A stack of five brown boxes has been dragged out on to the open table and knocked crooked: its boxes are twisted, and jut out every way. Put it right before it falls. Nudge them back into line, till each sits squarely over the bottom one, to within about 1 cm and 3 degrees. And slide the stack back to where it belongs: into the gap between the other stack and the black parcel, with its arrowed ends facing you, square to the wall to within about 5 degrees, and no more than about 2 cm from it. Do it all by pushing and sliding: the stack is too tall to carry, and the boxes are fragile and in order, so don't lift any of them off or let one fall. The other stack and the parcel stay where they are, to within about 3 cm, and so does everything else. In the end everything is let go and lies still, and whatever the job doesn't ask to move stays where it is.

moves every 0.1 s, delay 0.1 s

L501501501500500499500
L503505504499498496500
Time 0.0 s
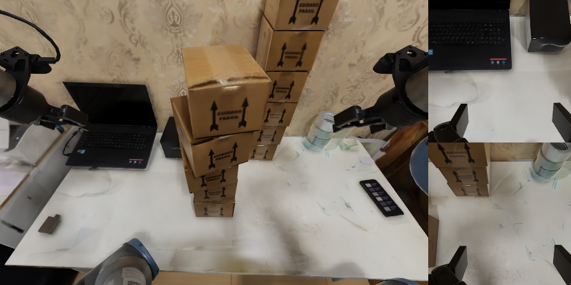C546 R588581338500588547600501497088 L407583344503588547600499495087

L506512508498496492500
L510519513497493488500
L514525517496491484500
L519530520495489481500
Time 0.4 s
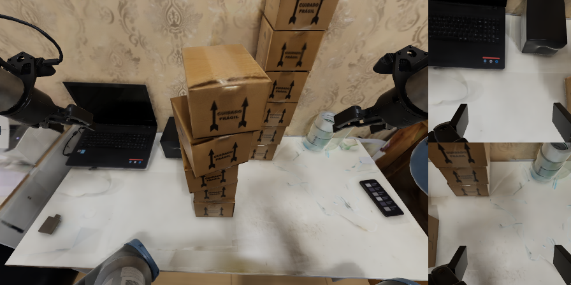C546 R588581338500588547600501497088 L410588347509589545599489501087

L523535521492487478500
L527539521490485476500
L531542521487484474500
L535544520485483474500
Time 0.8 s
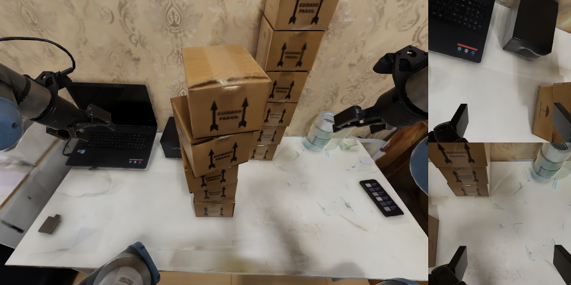C546 R588581338500588547600501497088 L418600354527588539591464520087

L539545518482482473500
L541546515480480474500
L544547512478480474500
L545546509476480475500
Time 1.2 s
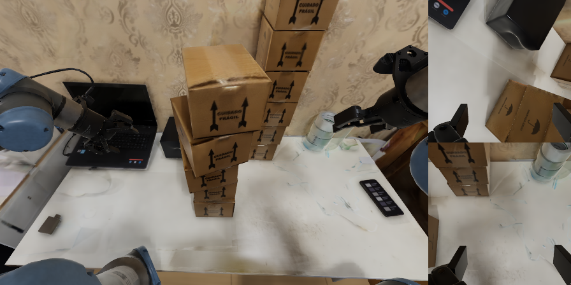C546 R588581338500588547600501497088 L430614360545584529571446546087

L546545505473481476500
L546543502472482478500
L546541499471483481500
L544538496472483483500
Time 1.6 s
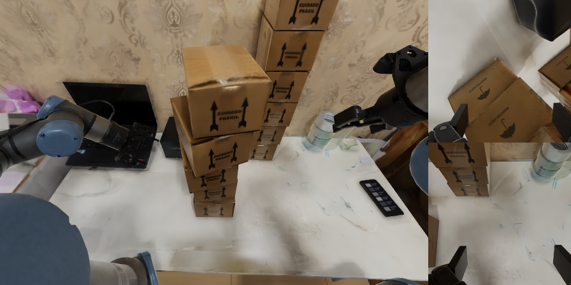C546 R588581338500588547600501497088 L448633362566574515536452580087

L540534494472485485500
L536531492474487486500
L532527492476489488500
L528523491479490491500
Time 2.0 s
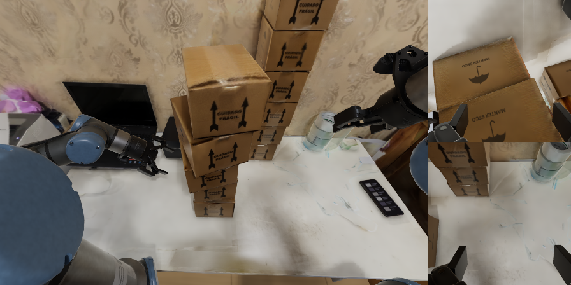C546 R588581338500588547600501497088 L462645360577564504513478597087

L523518493483492493500
L517513494487494495500
L511508497492497497500
L505503498496499499500
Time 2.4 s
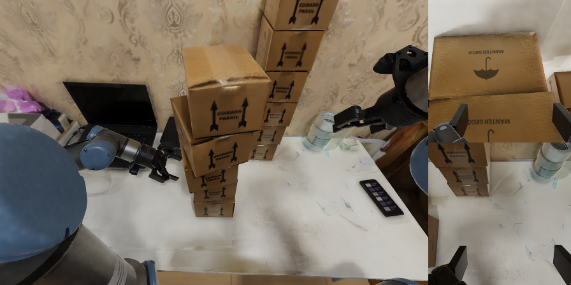C546 R588581338500588547600501497088 L470651357582558499503498600087

hold
hold
hold
hold
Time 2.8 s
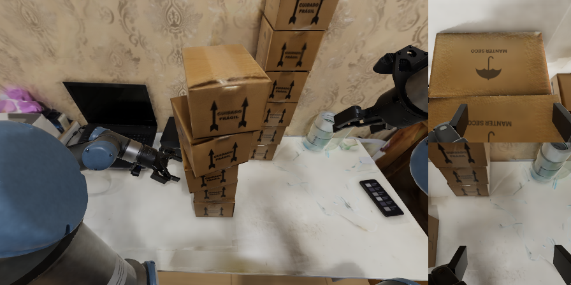C546 R588581338500588547600501497088 L471651357582557498502500600087

R498502502500501501500
R492507507499502504500
R483515516498505508500
R474524524496507512500
R467532530495510516500
R460539534493512520500
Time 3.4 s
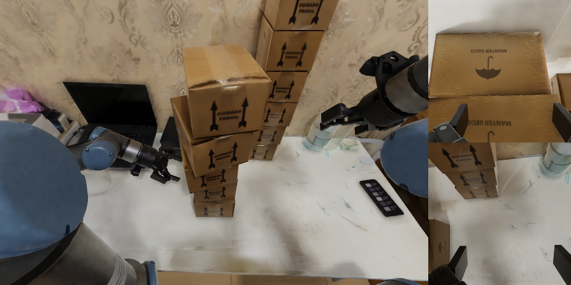C546 R583585342496589546599509492088 L471651357582557498502500600087

R456546537491514523500
R452553538488516525500
R451558536486518526500
R450562532484519527500
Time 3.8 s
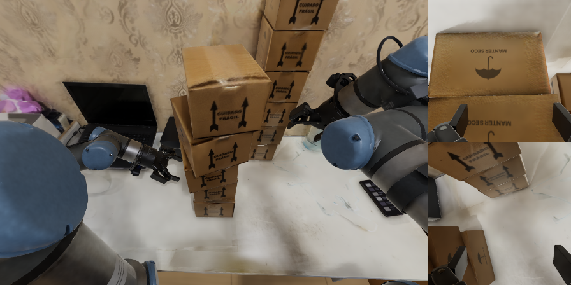C546 R568600356478589539590534474088 L471651357582557498502500600087

R451564527482520528500
R452566522480520529500
R455565515478520528500
R459564508476519528500
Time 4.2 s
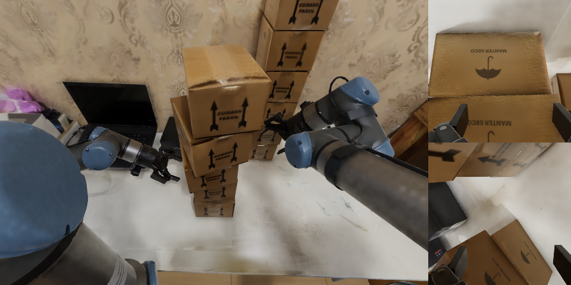C546 R548626367452584527561554441088 L471651357582557498502500600087

R463560500474518527500
R468556494473517526500
R472551488473515523500
R477545483473513521500
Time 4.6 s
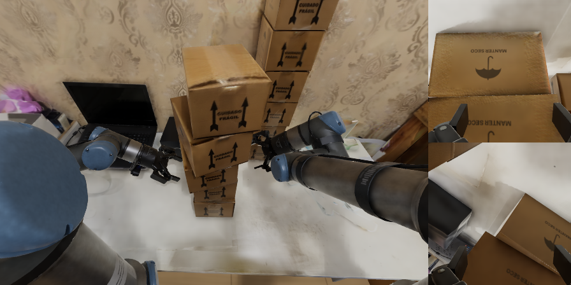C546 R535647367431570516527546415088 L471651357582557498502500600087

R481539480474512520500
R485533478475510518500
R489527478478508516500
R492521479480506513500
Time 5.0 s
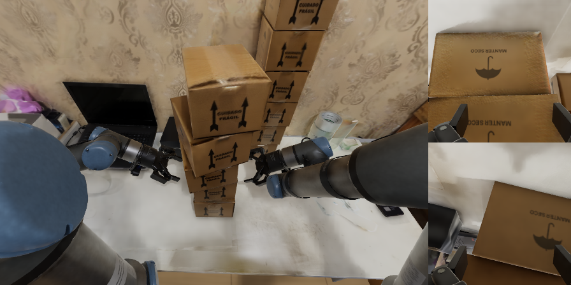C546 R528660360417555507505520402088 L471651357582557498502500600087

R495515482484505510500
R496511486488504507500
R498506491493502504500
R499503496496501502500
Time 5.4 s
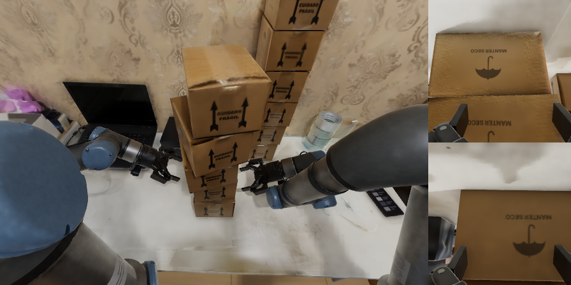C546 R526666354411545503498502400088 L471651357582557498502500600087

hold
hold
hold
hold
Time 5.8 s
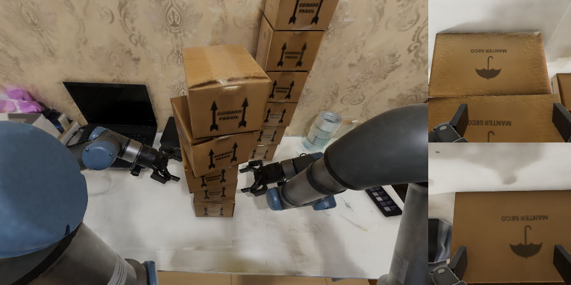C546 R526666354410544502498500400088 L471651357582557498502500600087

R496501500 L506501500
R492503500 L512502499
R488504500 L517503498
R488504500 L517504497
R489503500 L516503498
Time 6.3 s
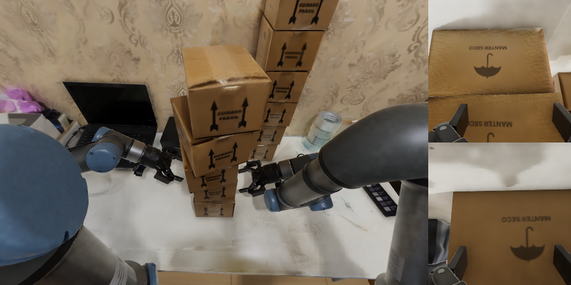C546 R523667354410544502498500400088 L475652356582557498502500600087

R489502500 L515502500
R489501501 L513501502
R492501500 L514501504
R497501500 L515501505
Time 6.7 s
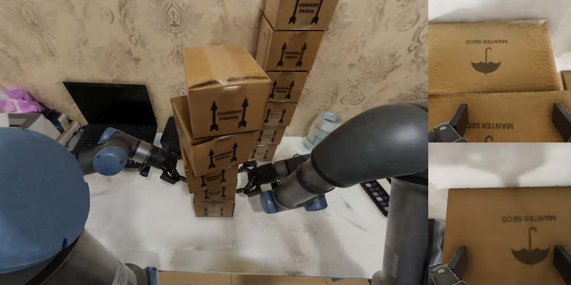C546 R519667354410544502498500400088 L480652357582557498502500600087

L516501507
L511501505
L508501503
L506501502
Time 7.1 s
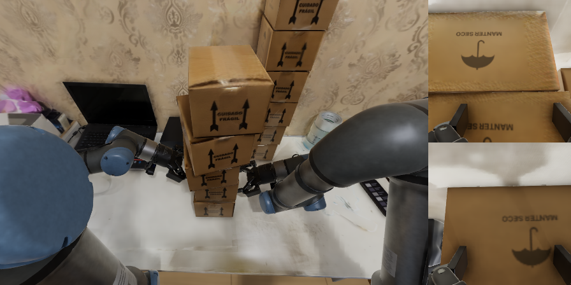C546 R519667354410544502498500400088 L484652359582557498502500600087

L505500502
L503500501
R503493500 L491493496
R506486500 L481487491
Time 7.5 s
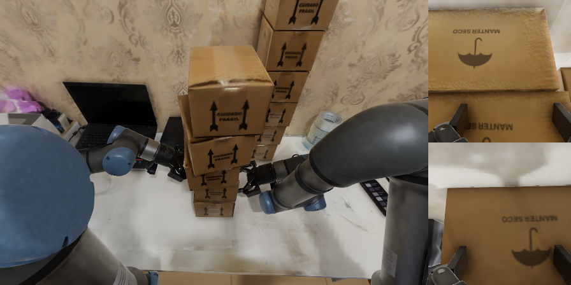C546 R519668354410544502498499400088 L485652359582557498502500600087

R508479500 L472481488
R508479499 L472481488
R505471499 L482472483
R503463498 L492465477
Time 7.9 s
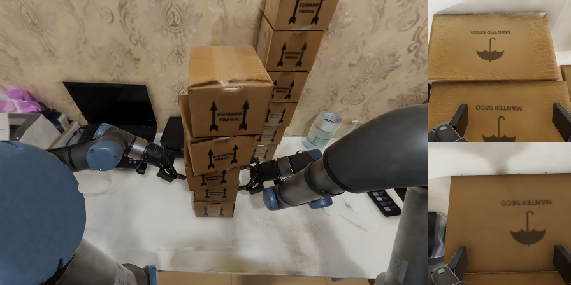C546 R521662354410544502498499400088 L478647355582557498502500600087

R501457498 L500459473
R501457499 L500460474
R500457499 L500459474
R500457499 L500459474
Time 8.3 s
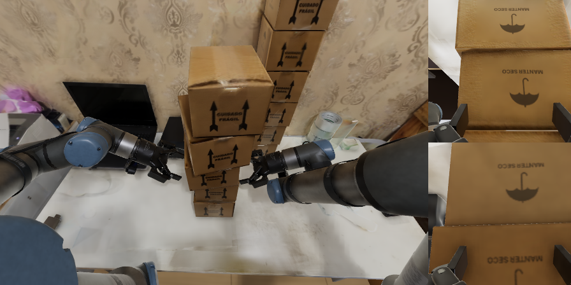C546 R522647353410544502498499400088 L476632346582557498502501600087

R500472499 L500474483
R500487500 L500489493
hold
hold
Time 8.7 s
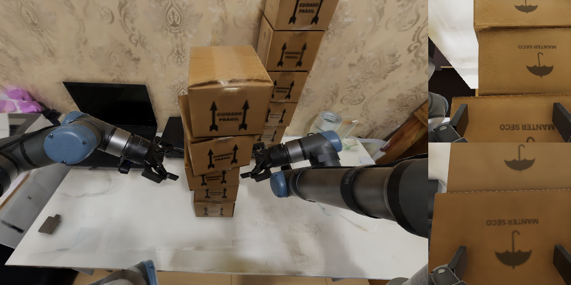C546 R522638352410544502498499400088 L476623340582557498502500600087

R497499501501499501500 L501501501
R495500502 L503501501
R491500502 L508501502
R489500501 L512500504
R492500500 L514500506
R497500500 L514500507
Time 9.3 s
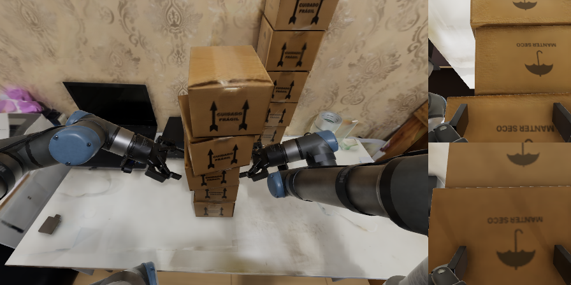C546 R519638353410543501499500400088 L478623341582557498502500600087

L515500508
L515499509
L513499508
L512499507
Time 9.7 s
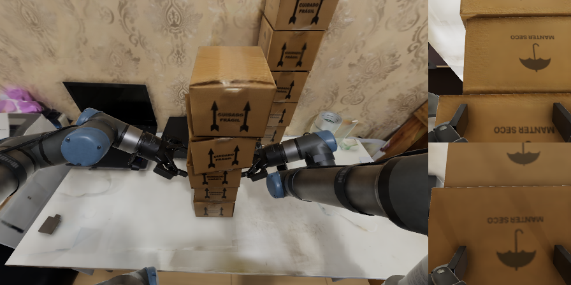C546 R519638353410543501499500400088 L483624344582557498502500600087

L513500507
L515499508
L515499509
L513499508
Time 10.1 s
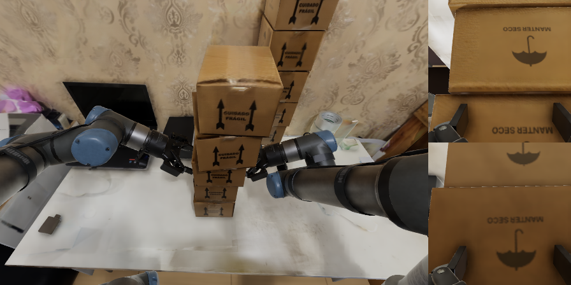C546 R519638353410543501499500400088 L488624347582557498502500600087

R502499500 L502502506
R505499500 L492504504
R506498500 L488505503
R507494499 L491506504
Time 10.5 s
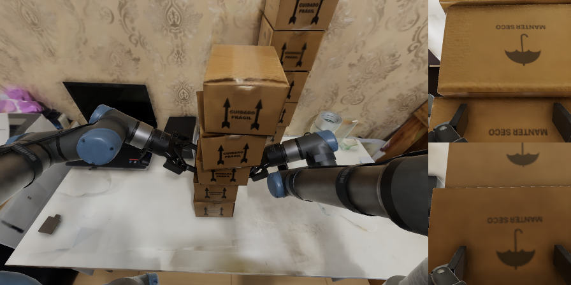C546 R520638353410544501498500400088 L489624348582557498502500600087

R508490498 L494507505
R510487497 L494509505
R510486497 L494509505
R510486498 L494510505
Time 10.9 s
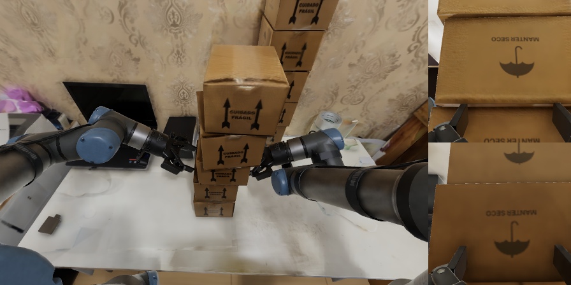C546 R522636352410544501499500400088 L486627350582557498502500600087

R510486498 L494510505
R509488498 L495509505
R506488498 L496510505
R502488498 L498513507
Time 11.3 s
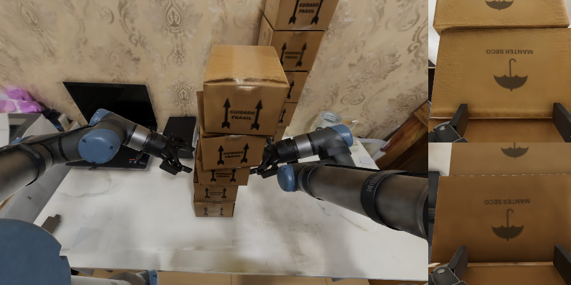C546 R526631351410544501499500400088 L484630352582557498502500600087

R500487498 L499515507
R500487497 L499515508
R500487497 L499515507
R500486497 L499515508500499500500
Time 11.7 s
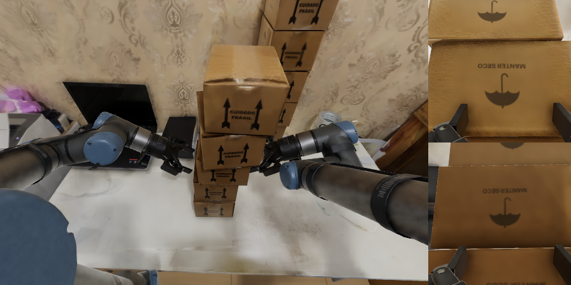C546 R527626350410544501498500400088 L484635355582557498502500600087

R500490498 L500511505
R496495500 L505505502
R491499502 L509501500
R486500504 L508500499
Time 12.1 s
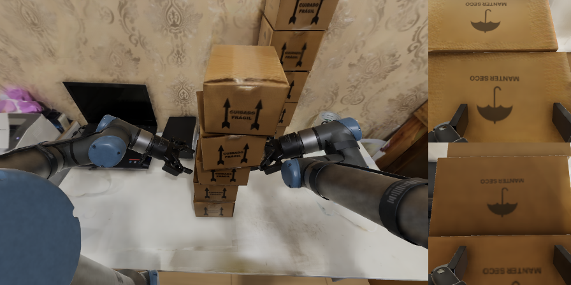C546 R526623350410543502498500400088 L484639356582557499501500600087

R484501505 L503500499
R484501506
R488501504
R492500503
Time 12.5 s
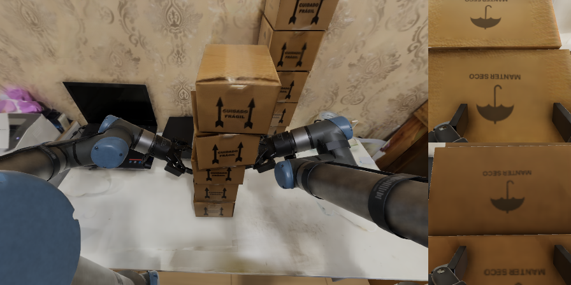C546 R521623351410543502499500400088 L485639356582557499501500600087

R494501502
R495501502
R497501501
R511492498 L493491499
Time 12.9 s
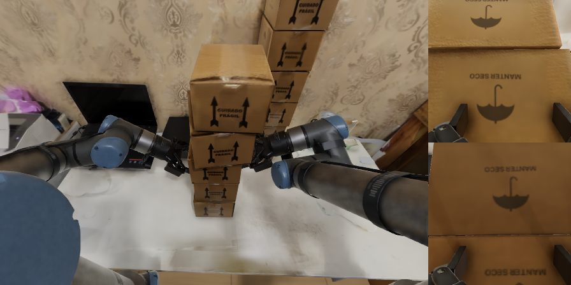C546 R519623352410543501499500400088 L485639356582557499501500600087

R523483494 L484483497
R522467489 L485468494
R511459486 L492460491
R503453485 L499453490
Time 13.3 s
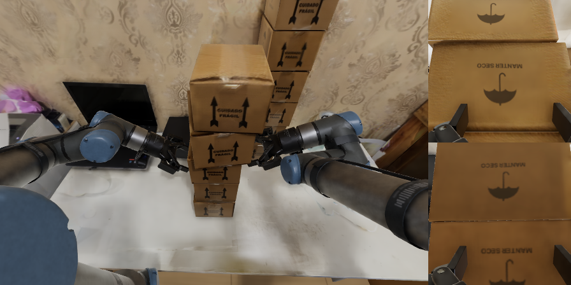C546 R525616349410544501498500400088 L482632355582557499501501600087

R503454485 L499454490
R504454484 L499454490
R504454484 L498454490500501500500
R502469490 L498470494
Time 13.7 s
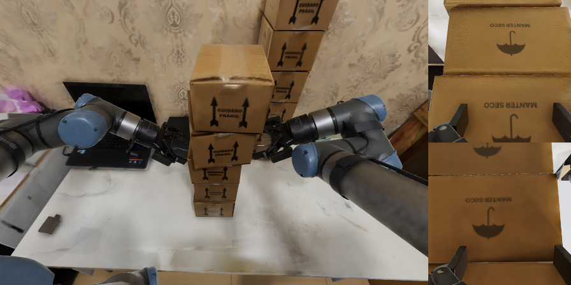C546 R526600344410544501499500400088 L481615351582557498501500600087

R501486496 L499487498
hold
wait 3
R495500503 L503500502
R490500506 L505500504
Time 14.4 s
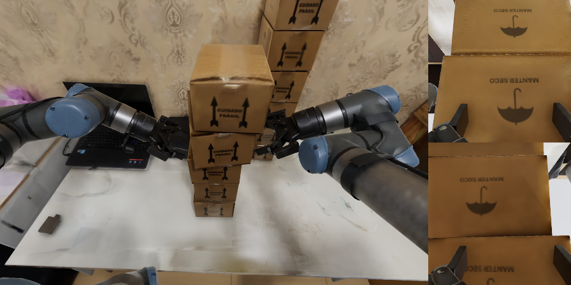C546 R526594342410544501499500400088 L481609350582557498502500600087

R486500506 L509500504
R487500505 L510499503
R486500504 L507499501
R485501504 L503500500
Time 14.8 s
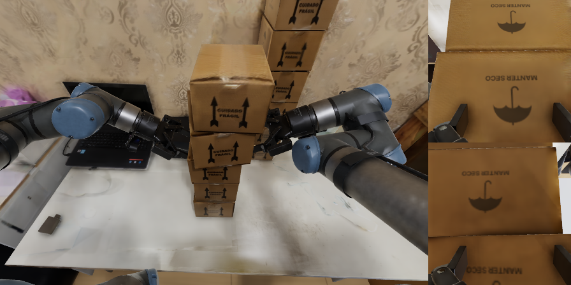C546 R522594344410543501499500400088 L484609351582557498502500600087

R484501505
R484500505
R484500505
R484500505
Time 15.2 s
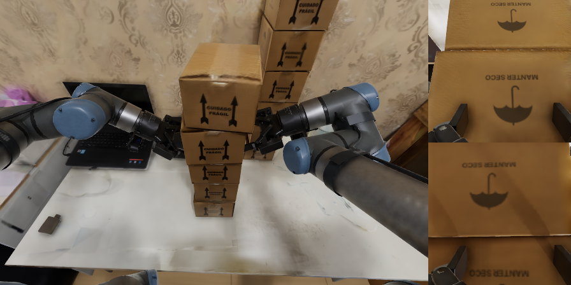C546 R516594345410543501499500400088 L484610351582557498502500600087

R484501505
R487500505
R498500503 L497499500
R509501502 L494498500
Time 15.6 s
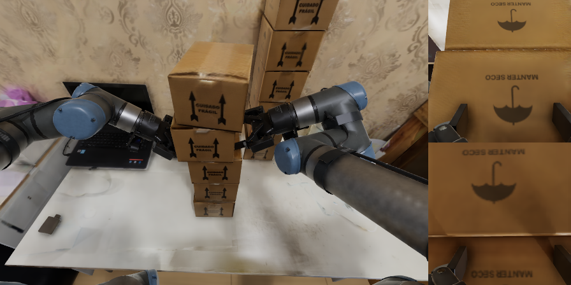C546 R512594347410543501499500400088 L484609351582557498502500600087

R516502501 L491494499
R516501500 L491491499
R511500500 L493492499
R507504503 L493492499
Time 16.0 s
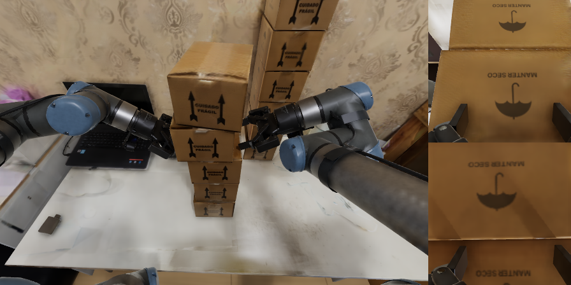C546 R516595347410544501498500400088 L482608350582557498502501600087

R505508506 L492491499
R507512508 L490488499
R507512508 L490488499
R507513508 L490488498
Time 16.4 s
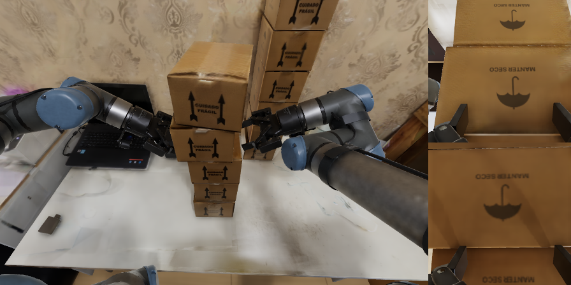C546 R518597349410543501499500400088 L479605350582557498502501600087

R506512508 L491489498
R503512508 L495489498
R501513508 L497488499
R500514509 L499487498
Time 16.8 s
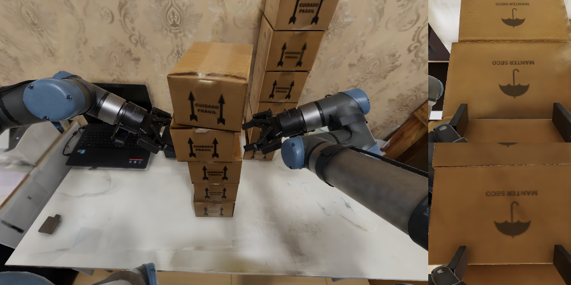C546 R520602352410544501498500400088 L476601349582557498502501600087

R501514509 L499487498
R501514509 L499487498
R501514509 L499487498
R501511507 L498490498
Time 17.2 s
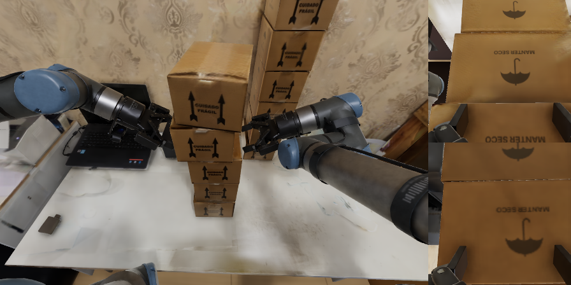C546 R521607355410544501499500400088 L476597349582557498502501600087

R496506504 L503494500
R492501501 L508498503
R492500500 L514499505
R497501500 L515499506
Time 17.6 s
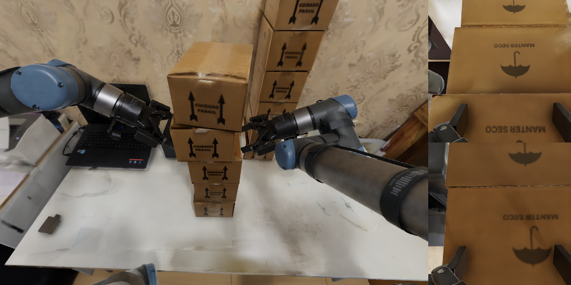C546 R519609357410543501499500400088 L478594349582557498502500600087

L515500507
L515500507
L511500505
L508499503
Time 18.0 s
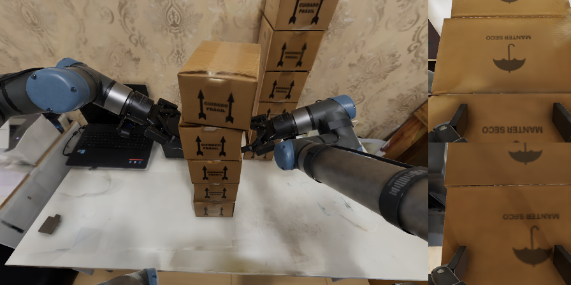C546 R519609357410543501499500400088 L483594351582557498502500600087

L505499502
L504500502
L503500502
R516490497 L495488503
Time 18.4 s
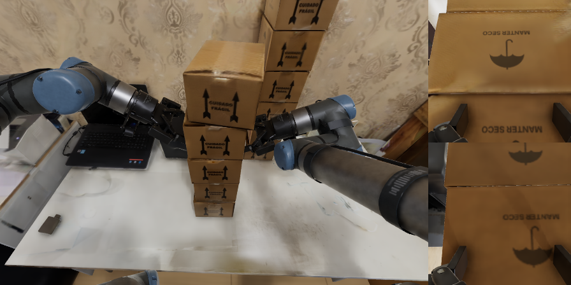C546 R519609357410543502498500400088 L485594352582557498502500600087

R532478495 L489477505
R531458492 L488468507
R517448491 L494469507
R507442490 L498468507
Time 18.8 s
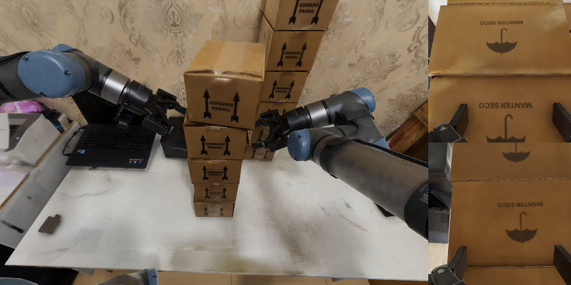C546 R527601355410544501499500400088 L482587354582557498502500600087

R507442490 L498468507
R507442490 L498468507
R507443489 L499468507
R505463493 L499479504
